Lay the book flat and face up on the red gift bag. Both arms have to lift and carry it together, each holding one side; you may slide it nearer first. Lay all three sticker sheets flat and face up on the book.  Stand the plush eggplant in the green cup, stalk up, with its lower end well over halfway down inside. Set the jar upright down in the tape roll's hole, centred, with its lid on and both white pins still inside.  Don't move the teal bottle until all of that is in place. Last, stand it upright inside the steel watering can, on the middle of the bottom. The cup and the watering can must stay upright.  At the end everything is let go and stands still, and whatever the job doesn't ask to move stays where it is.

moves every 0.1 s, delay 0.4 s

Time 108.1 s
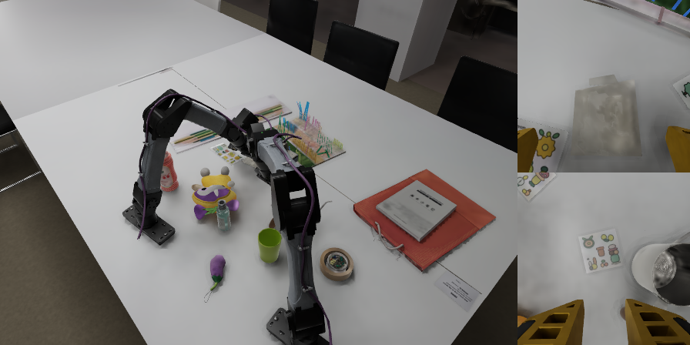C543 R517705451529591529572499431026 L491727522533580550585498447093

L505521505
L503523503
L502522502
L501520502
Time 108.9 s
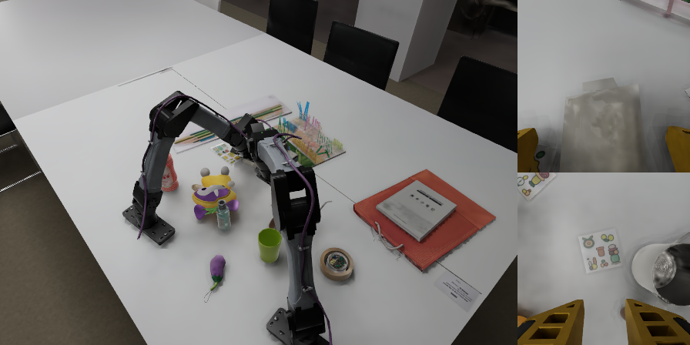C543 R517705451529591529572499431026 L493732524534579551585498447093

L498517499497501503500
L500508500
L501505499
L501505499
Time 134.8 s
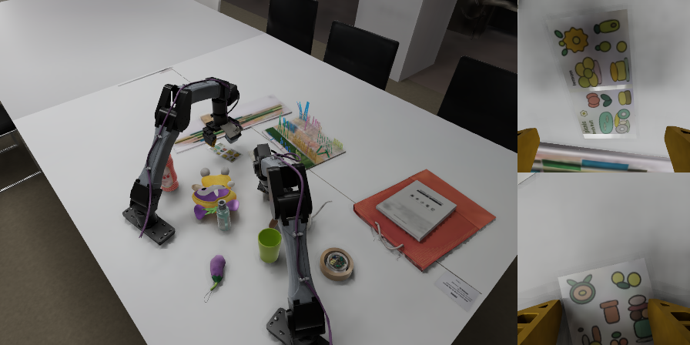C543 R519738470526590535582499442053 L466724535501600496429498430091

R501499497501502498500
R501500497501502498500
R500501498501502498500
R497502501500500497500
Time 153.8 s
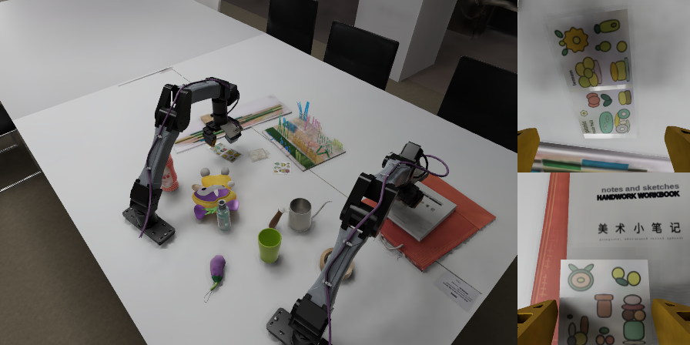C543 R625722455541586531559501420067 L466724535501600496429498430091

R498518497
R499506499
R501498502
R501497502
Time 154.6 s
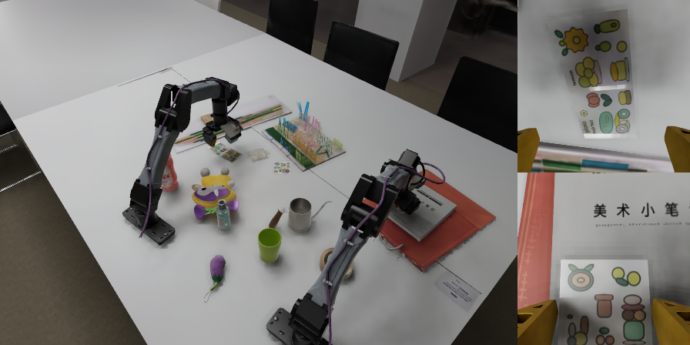C543 R624731454539587528559499420067 L466724535501600496429498430091

R499498500
R499498500
R499499500
R499499500
R499499500
R499498501
R499498501500500500518
R499498500500500500518
R499498500500500500513
R499498500
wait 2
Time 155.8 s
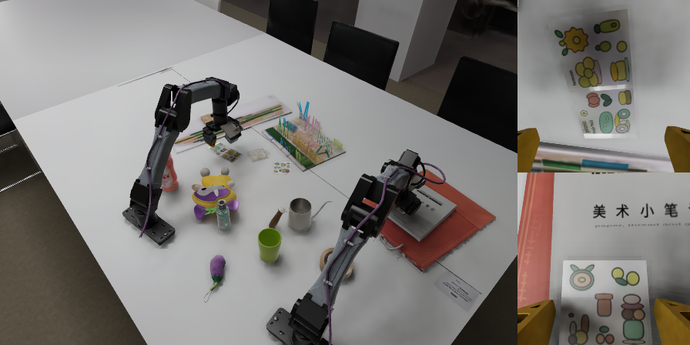C543 R624731454539587528559500420077 L466724535501600496429498430091

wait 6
R499484500
R499469500
R491454504502498498500
R485440510505496496500
R474442514507493495500
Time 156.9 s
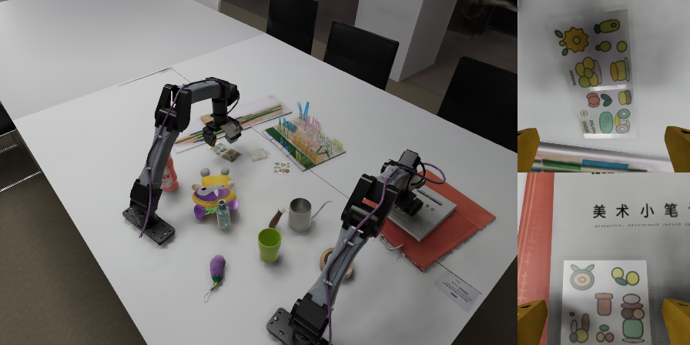C543 R624731454539588528559499420083 L466724535501600496429498430091

R465447519508491494500
R458457521508489494500
R467473519506491495500
R470484521506490495500
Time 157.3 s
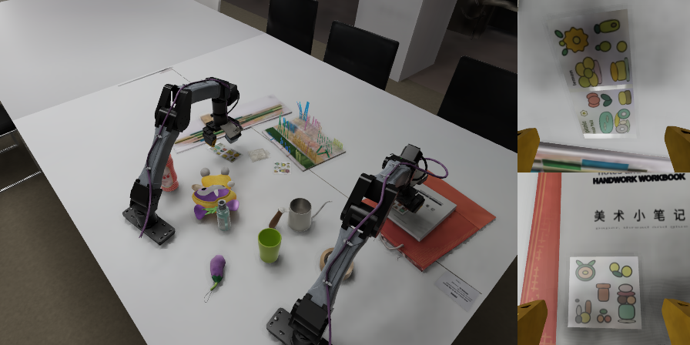C543 R623723454539587529560500420083 L466724535501600496429498430091

R470489522507490494500
R463491524507488494500
R470485524508490494500
R471484528509490494505
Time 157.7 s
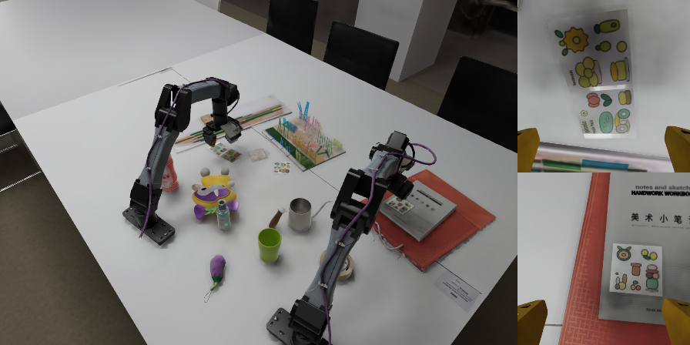C543 R612713457539585535566501425083 L466724535501600496429498430091

R472487527509490494505
R466492527508488494500
R471492524508490495500
R469491525508489495500
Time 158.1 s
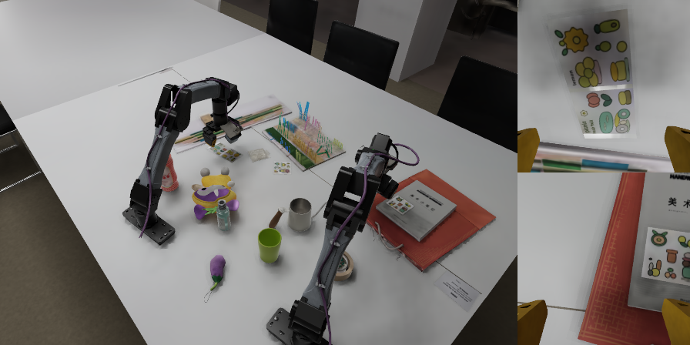C543 R600716461536584540573501432084 L466724535501600496429498430091

R469490526509490495500
R464492527509488495500
R469490524509490495500
R468488525509490495500
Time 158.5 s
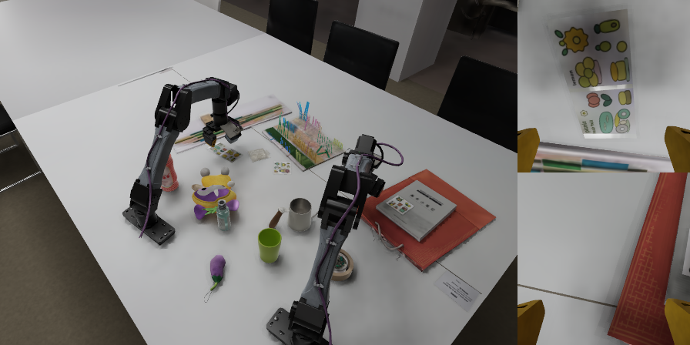C543 R591720466533583544579501439087 L466724535501600496429498430091

R468486526510490495500
R462487529511488495500
R468487525510490496500
R467487525510489496505
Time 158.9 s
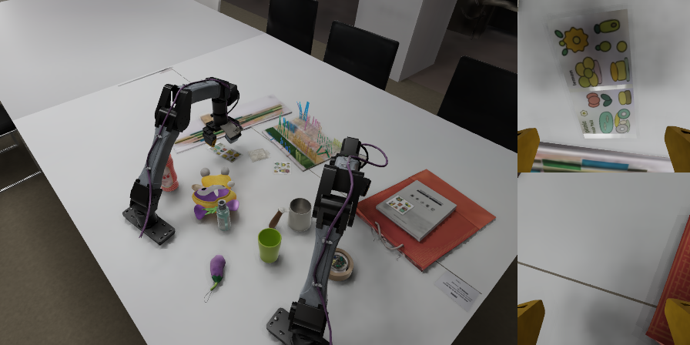C543 R580723470530582549585500447087 L466724535501600496429498430091

R466487526511489496505
R460490527511488496500
R465491524509490496500
R464491525509490496500
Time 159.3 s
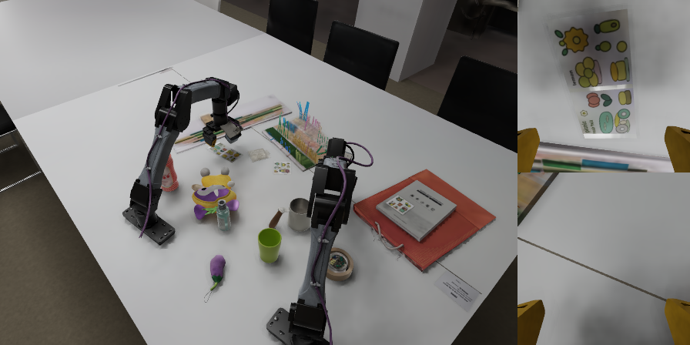C543 R570724475526580555590501455088 L466724535501600496429498430091

R464494525509490497500
R460498527509489497500
R467501523508491497500
R465506524507490497500
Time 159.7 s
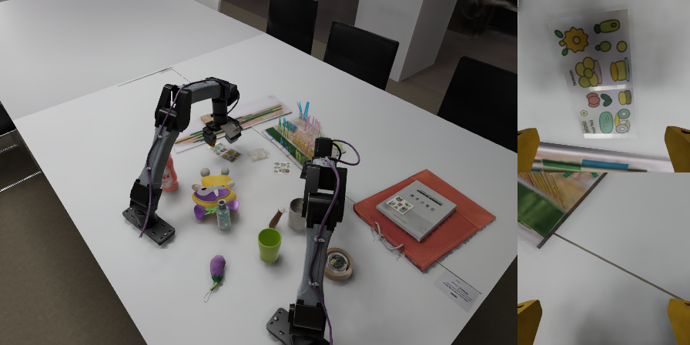C543 R559724480522576561593501464091 L466724535501600496429498430091

R463510524507490498500
R460513526506489498500
R464510524506491498500
R467504525507492498500
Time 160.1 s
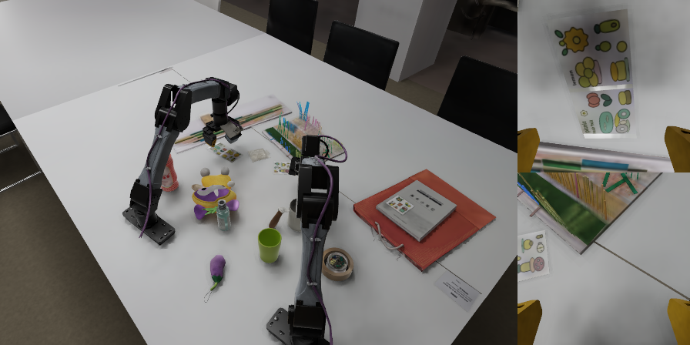C543 R549721485518571568596502473091 L466724535501600496429498430091

R473498526509493498500
R475494526509493498500
R477496524509494499500
R479497522508494499500
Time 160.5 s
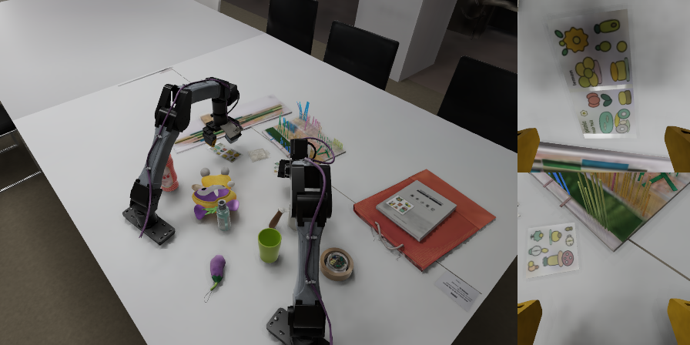C543 R538726488513571569598501481092 L466724535501600496429498430091

R482499520507495499500
R483498519506495499500
R483498519506496499500
R483497518506496499500
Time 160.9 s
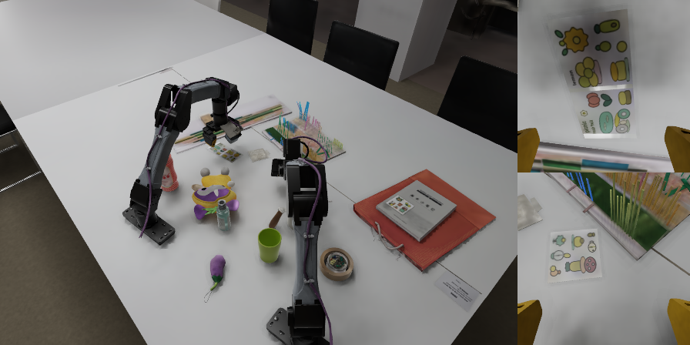C543 R533726491510568572599500485092 L466724535501600496429498430091

R483499518506496499500
R486499516506496499500
R489499515506497499500
R491499514505497499500
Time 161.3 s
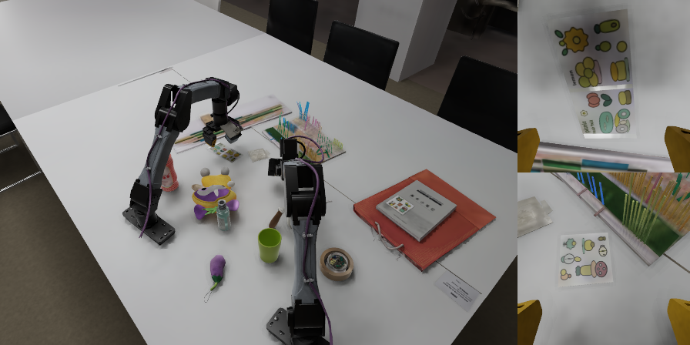C543 R530726493509567574599500488092 L466724535501600496429498430091

R492499514505497499500
R492499513505497499500
R492500513505498499500
R493499511504498500500
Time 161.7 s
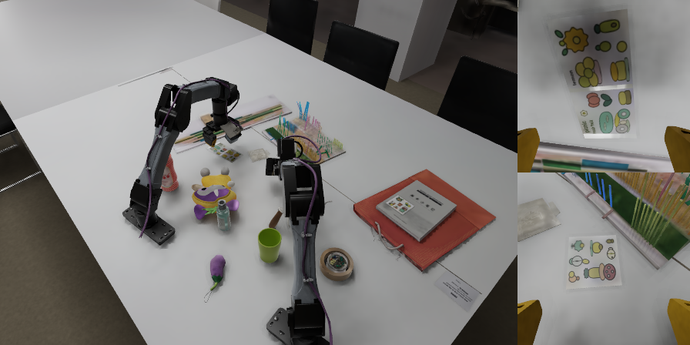C543 R528726494508566575599500490092 L466724535501600496429498430091

R494498508503499500500
R498496505
R500497502
hold
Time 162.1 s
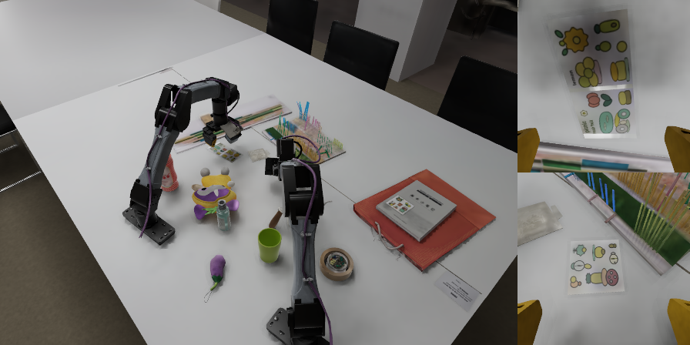C543 R527726496507565576600500491092 L466724535501600496429498430091

hold
R501502499
R501501499
hold
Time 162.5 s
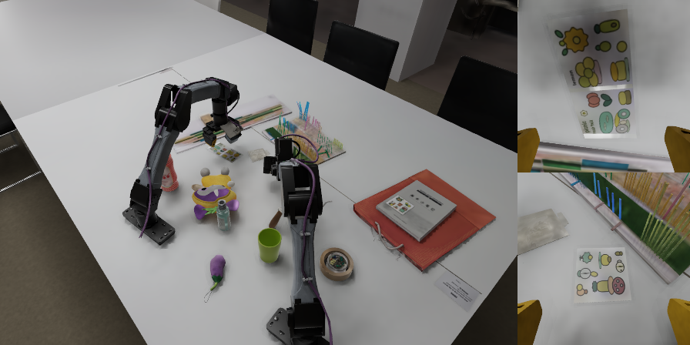C543 R525725498506562578600500492092 L466724535501600496429498430091

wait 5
R500512507499499500500
R499520513499498500500
R499526516
R500526512499497500500
R500518511
R500509511
R500502510502498500500
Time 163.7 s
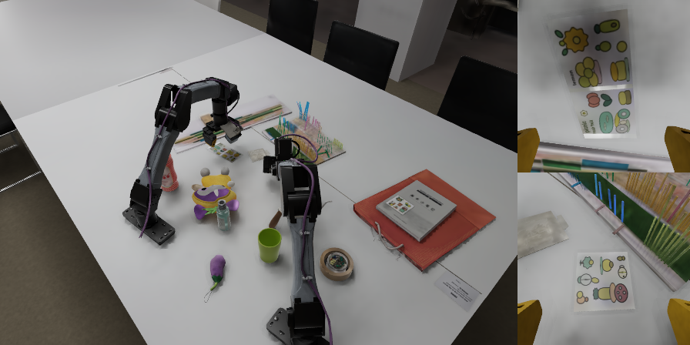C543 R525728500506562578600500492092 L466724535501600496429498430091

R501502507
R501505504
R501509502
R502510502
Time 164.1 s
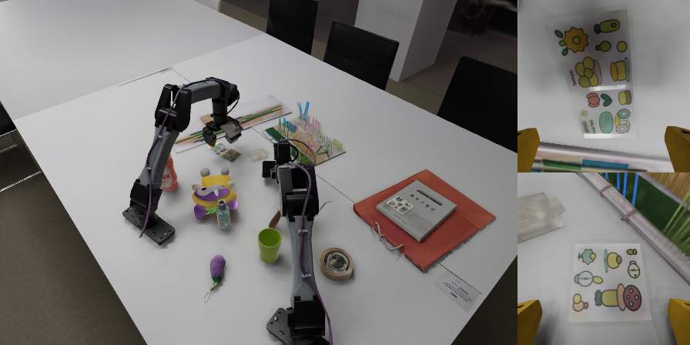C543 R524736503504564577600500495092 L466724535501600496429498430091

R502510502
R502508502
R502505502
R502504501
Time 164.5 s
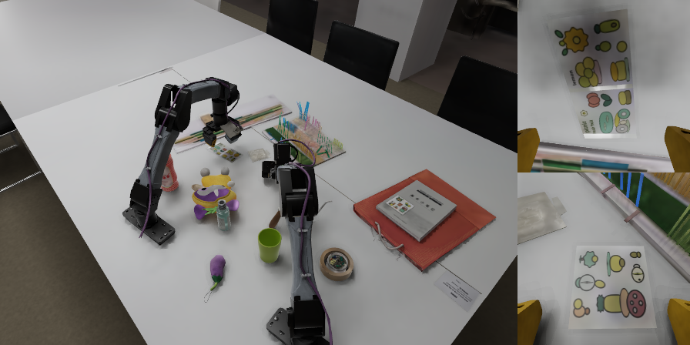C543 R523737504503564577600500495092 L466724535501600496429498430091

R502504501
R502504501
R502504500
R501504500
